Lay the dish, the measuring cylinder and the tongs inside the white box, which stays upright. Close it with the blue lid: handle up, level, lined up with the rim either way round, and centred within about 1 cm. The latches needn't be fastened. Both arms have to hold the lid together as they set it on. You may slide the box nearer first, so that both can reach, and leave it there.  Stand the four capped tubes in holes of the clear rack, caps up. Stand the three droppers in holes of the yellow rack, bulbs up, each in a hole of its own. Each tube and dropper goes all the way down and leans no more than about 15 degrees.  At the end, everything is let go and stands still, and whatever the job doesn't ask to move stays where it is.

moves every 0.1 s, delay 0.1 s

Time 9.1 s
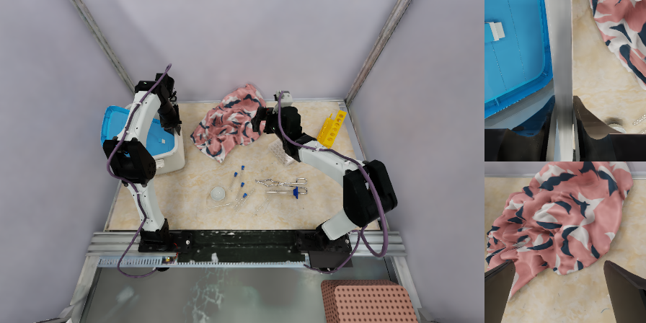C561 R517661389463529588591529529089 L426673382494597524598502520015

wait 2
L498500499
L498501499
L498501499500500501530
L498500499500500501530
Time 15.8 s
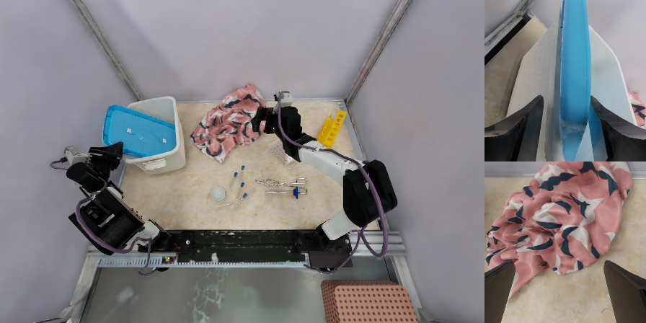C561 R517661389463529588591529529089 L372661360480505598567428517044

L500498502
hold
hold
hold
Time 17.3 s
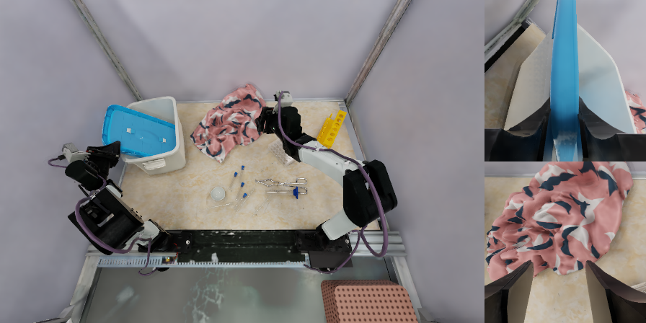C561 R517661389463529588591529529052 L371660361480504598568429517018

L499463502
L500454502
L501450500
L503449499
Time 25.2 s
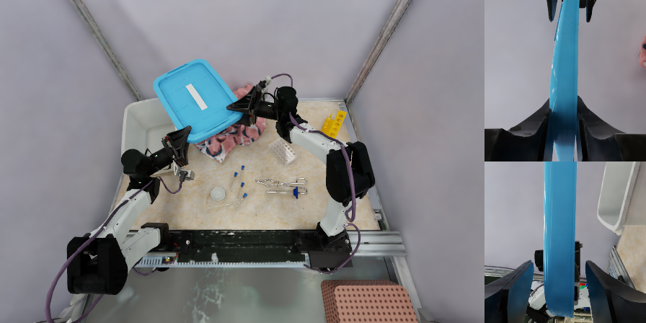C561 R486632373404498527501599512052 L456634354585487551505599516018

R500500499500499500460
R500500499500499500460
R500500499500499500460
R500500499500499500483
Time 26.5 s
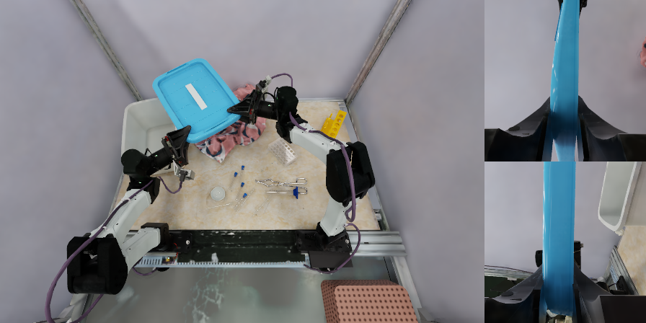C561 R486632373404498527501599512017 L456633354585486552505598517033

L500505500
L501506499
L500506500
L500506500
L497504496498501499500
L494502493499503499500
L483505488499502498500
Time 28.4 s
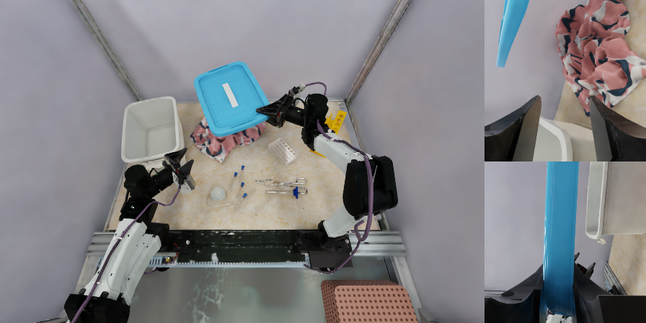C561 R515635377413501550505600506017 L451657342569514571530584454049

R580484503503526506490 L511557474444476495500
R580485504503526506490 L513559472443475498500
R580485503503527506490 L514559470443474500500
R576484501504526506490 L513557471447472504500
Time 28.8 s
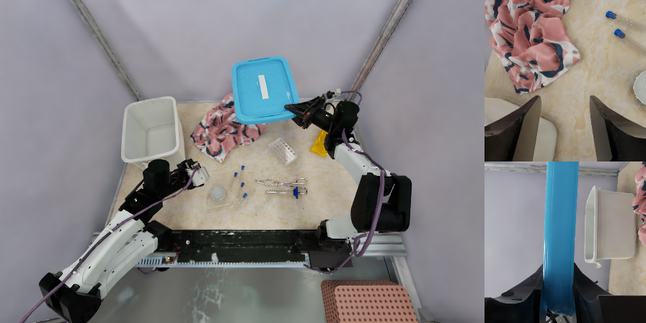C561 R540635380429500571504600504017 L459670336560547565542551425049

R571484500504525506490 L511554471451471507500
R559484499505521505490 L508549473457472510500
R549485498505518504490 L506545473461475512500
R534486496505513504490 L505535474468478510500
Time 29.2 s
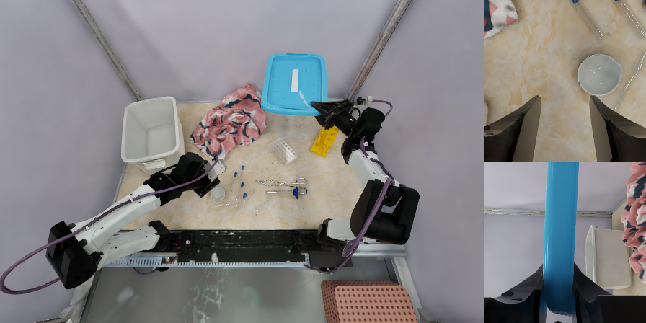C561 R562634382448498586501600503017 L464686330540579546556518419049

R523487495505510503490 L505529476473480508500
R512486494505506502490 L502521479479484506500
R506486494505504502490 L501515482484488504500
R504486493505503501490 L500509486489492502500
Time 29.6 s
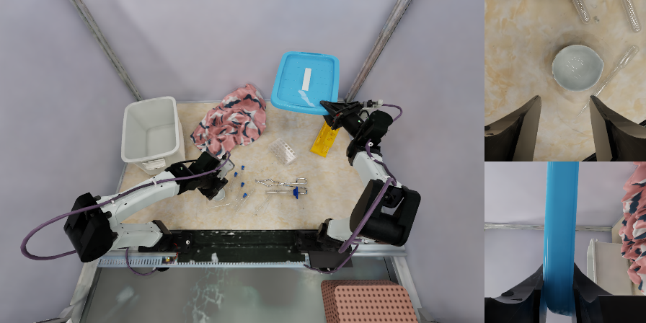C561 R569634382455498589500600503017 L466694325527591531568505427049

R503486493505503501490 L500506488492495501500
R503486493505503501490 L500504490494497500500
R503486493505503501490 L500504491495498500500
R503487494505503501490 L500504492495499501500
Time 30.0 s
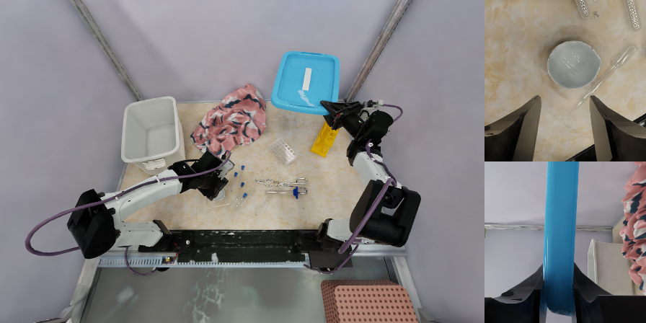C561 R569633382455497589499600503017 L466695324524593529571503430049

R503491497504503501490 L500504492495499501500
R502497500 L500504492496500500500
R502502502 L501502494497500500500
R501504502 L501501495
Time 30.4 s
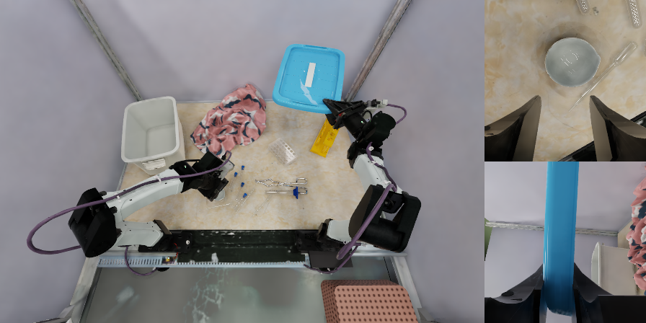C561 R570629380458492590499600508017 L466696323523593527572502431049

R500503502 L500501497
R500503501
R500503501
R499503501
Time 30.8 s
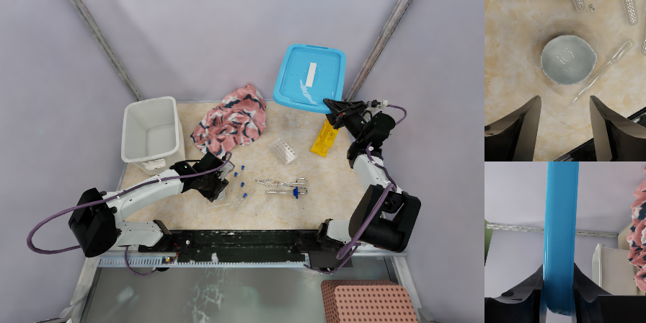C561 R570629380458492591499600508017 L466696322523594526572501431049

R499503501
R499503501
R500503501
R500503501 L503506503501500499540
R500503501 L507511506501501499540
R499503501 L510523508501501499529
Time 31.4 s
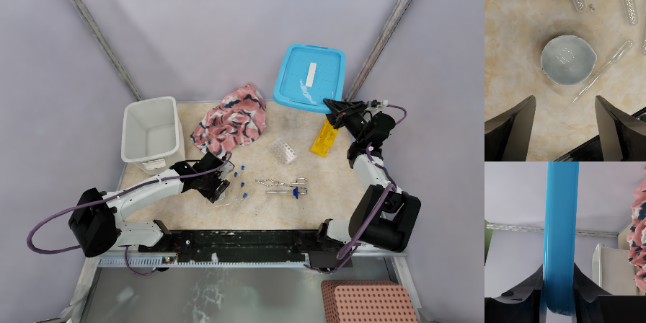C561 R570629380458492591499600508017 L466696323523594526572501431073

R500503501 L511533508500501500500
R500503501 L509534507
R501503501 L508530506
R500502501 L507520505
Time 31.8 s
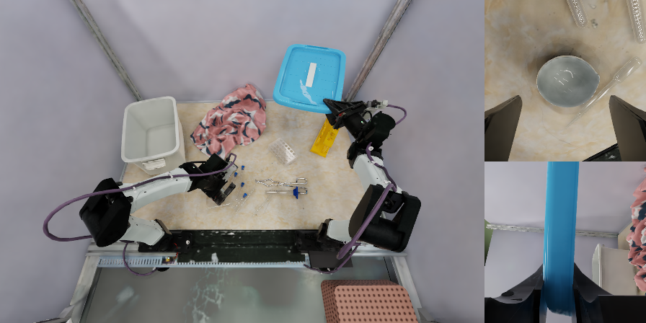C561 R570630381458492591499600508017 L469704325522594524572501431088

L506514505
L503510502
L501508500
L499508498
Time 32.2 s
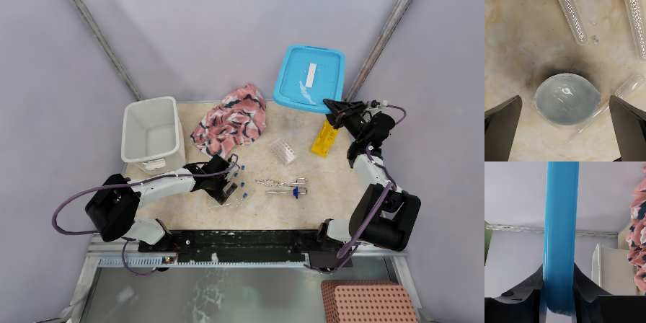C561 R570630381458492591498600508017 L471707327524594526572501431088

L498507497
L498508496
L497508496
L497507496
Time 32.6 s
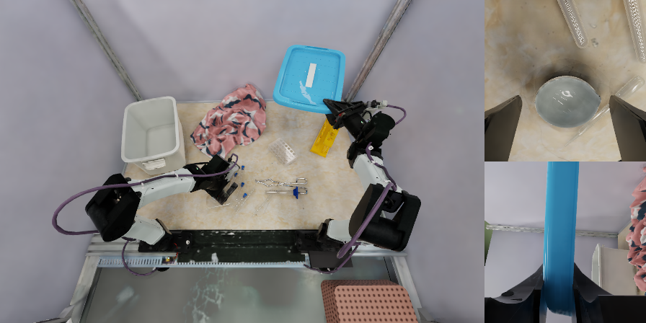C561 R570630381458492591498600508017 L471708327524593526572501431088

L499503498
hold
hold
hold
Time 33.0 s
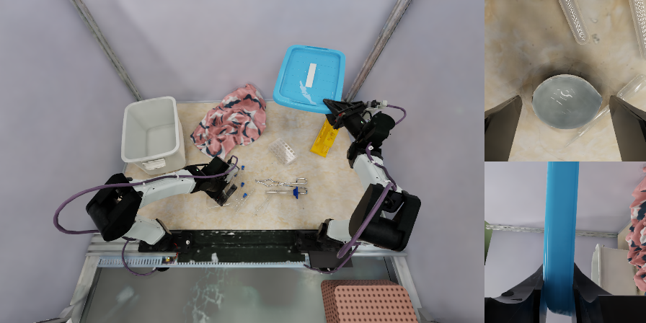C561 R570630381458492591499600508017 L470709326524594526572501431088

hold
hold
L500500500500500500460
L500500500500500500460
L500500500500500500460
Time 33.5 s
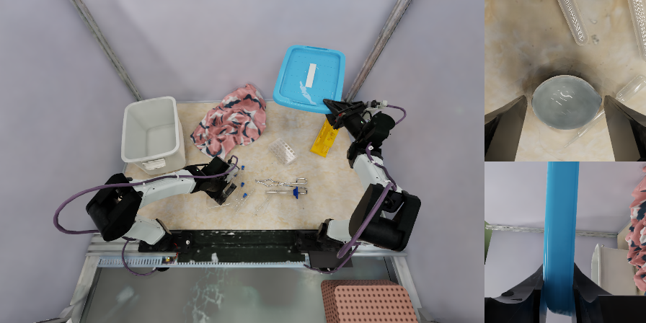C561 R570630381458493591499600508017 L470709326524594526572501431068

L500500500500500500460
L500500500500500500460
L500500500500500500460
L499495499499500501490
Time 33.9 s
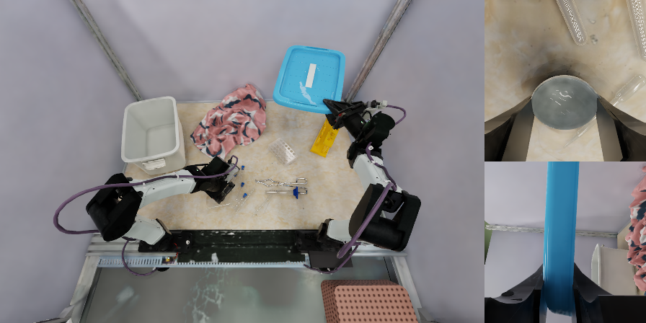C561 R570630381458493591499600507017 L470709326524594526572500431059

L498491498
L496479498
L495466499
L486450504501495500490
L480438512504491498490
L467428517507485497490
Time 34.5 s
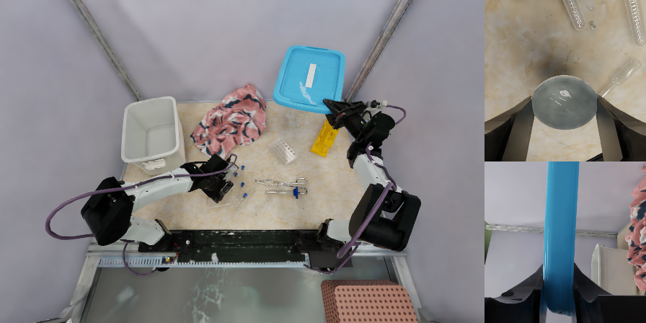C561 R570630381458493591499600507017 L469702325523594525572500431060

L454423521508480496490
L449419524510478496490
L447417526511477496490
L445420528510478497490
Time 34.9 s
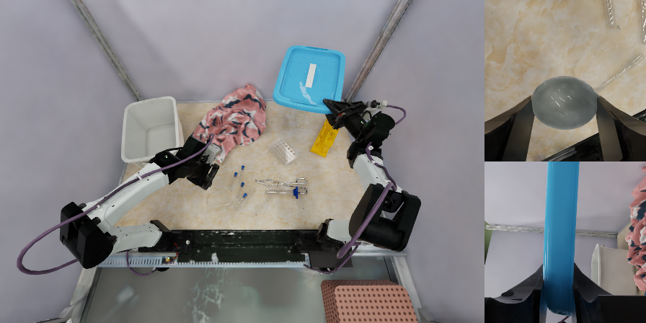C561 R570630381458493591499600507017 L458679332524589539584501446060

L443425529509477498490
L438438535506478499490
L438448540503478499490
L437467549498479499490
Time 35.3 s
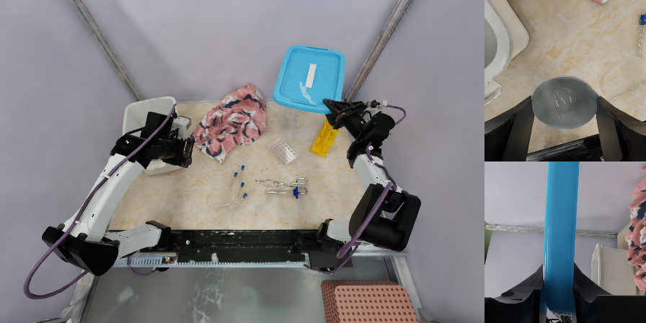C561 R570630381458493591499600507017 L440657344515583554595502470060

L438481555496481498490
L439500554493482496490
L440513553492483495490
L444531548491483495490
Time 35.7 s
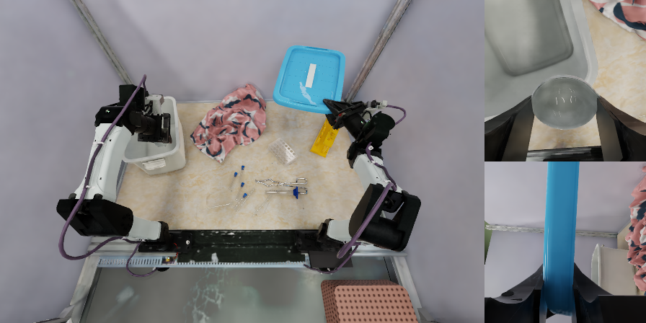C561 R570630381458493591499600507017 L420654362503586551600500494060

L448543546491484495490
L458556539495485497490
L464561538500485499490
L478566518502487502490
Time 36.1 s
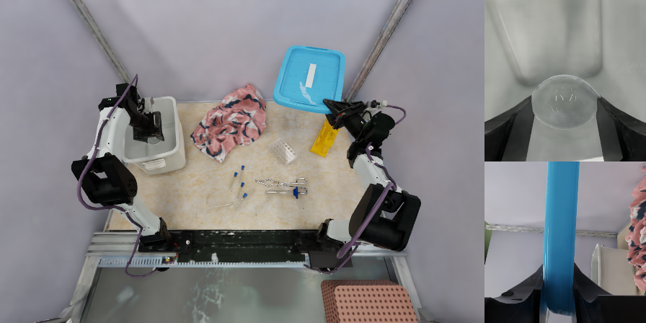C561 R570630381458493591499600507017 L405673374500593537599496510060

L487572498499488504490
L491566489499490505490
L491552494501491506490
L490536506505493505490
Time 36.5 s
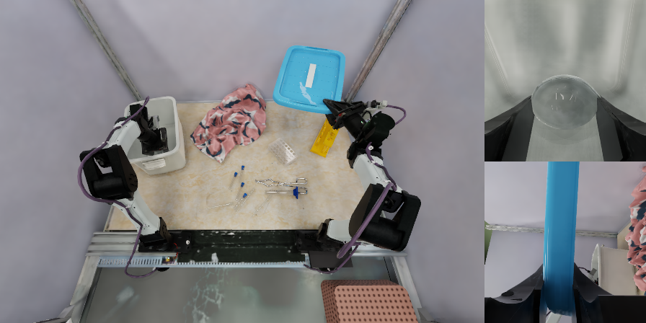C561 R570630381458493591499600507017 L403696370497595530598497517060

L490529512506494504490
L492520512505496503490
L494514510504496502490
L494506508503497502490
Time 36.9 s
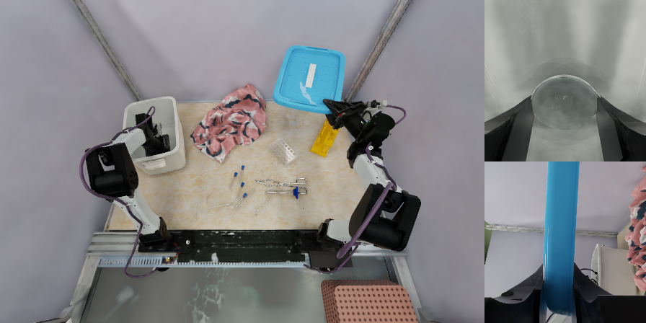C561 R570630381458493591499600507017 L402706370494595532598499520060

L495502506503497502490
L495501503502497502490
L496501501501497501490
L496501500500497501490
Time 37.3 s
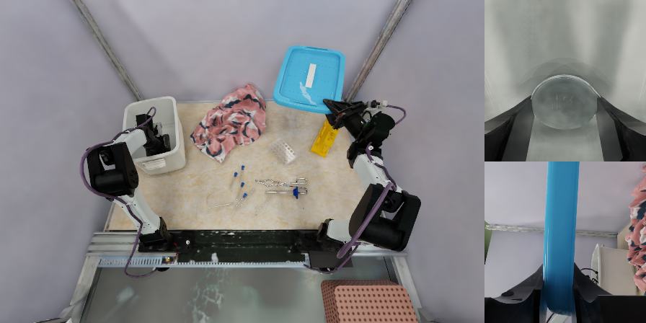C561 R570630381458493591499600507017 L401707372494594534598499520060

L496500501500497501490
L496500500500497501490
L497500501
L498500501
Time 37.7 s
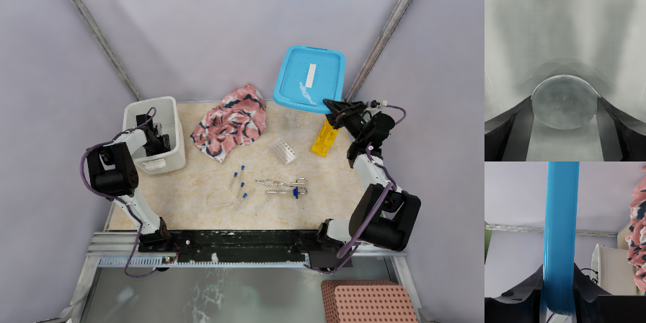C561 R570630381458493591499600507017 L401707372493594534598500522060

hold
hold
hold
hold
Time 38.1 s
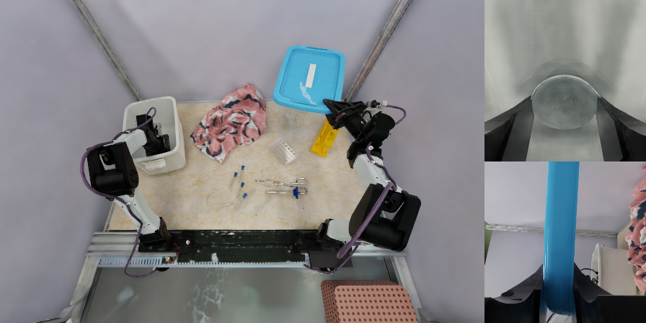C561 R570630381458493591499600507017 L401708372492594534597500523060

hold
L500499501500500500522
L499499501500500500522
L499499501500500500521
hold
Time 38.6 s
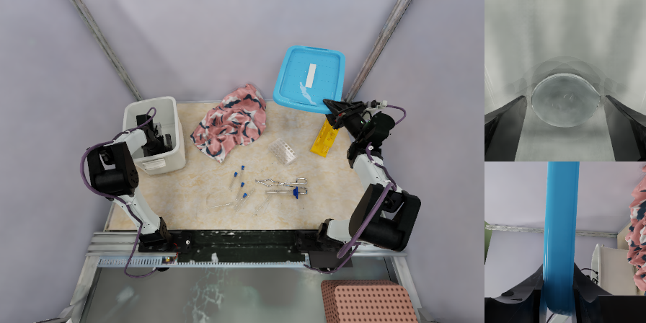C561 R570630381458493591499600507017 L401708371492594533597500523079

L500498501
L500498501
L500498501
L501493496498500500500
L502488491496500499500
L503472486493501498500
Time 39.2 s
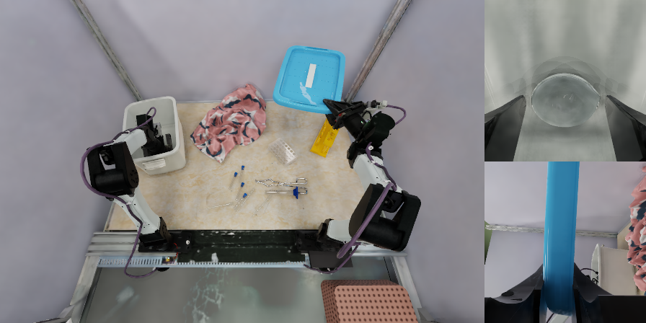C561 R570630381458493591499600507017 L401707371492594533597500523080

L504457481491501498500
L505438480489503496500
L506425479489505494500
L508413480492508493500
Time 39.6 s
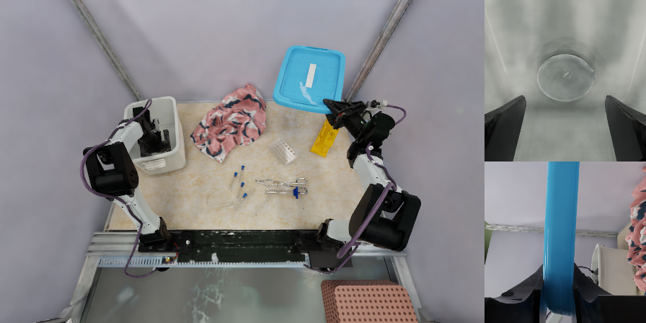C561 R570630381458493591499600507017 L401697371493596527597501523080

L511408478494510493500
L523413475497516494500
L536417474499520495500
L559437464498528497500
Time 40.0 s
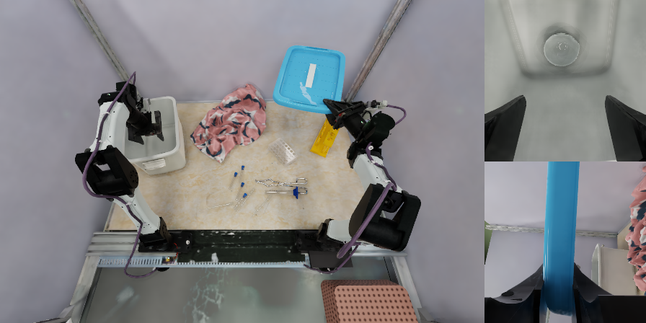C561 R570630381458493591499600507017 L402669372498596529599498515080

L579451458497534499500
L592470453498539500500
L593481455499540502500
L588495459500538502500
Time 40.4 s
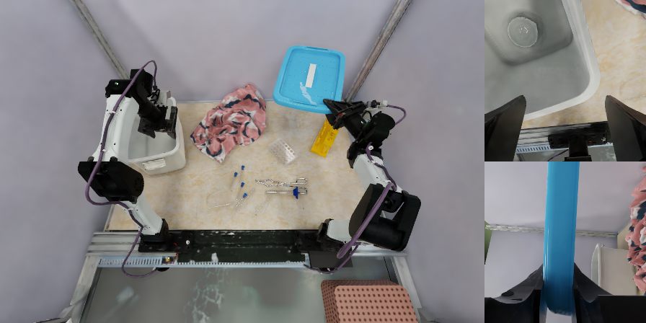C561 R570630381458493591499600507017 L426655365507595529599498483080

L584508461499537502500
L580522463497535502500
L578527469498534502500
L578530472500533502500
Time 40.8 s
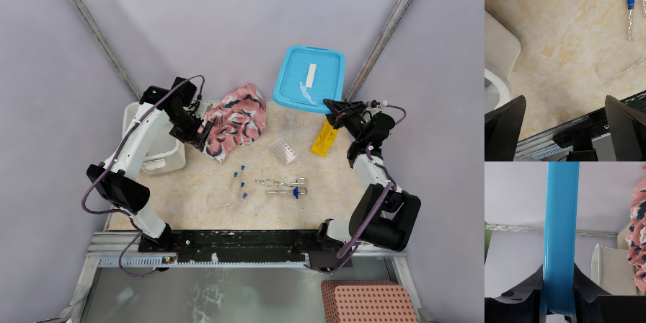C561 R570630381458493591499600507017 L455657354516596523584498446080

L579532474501532501500
L579540475500532501500
L579545475499532501500
L579546476499531500500
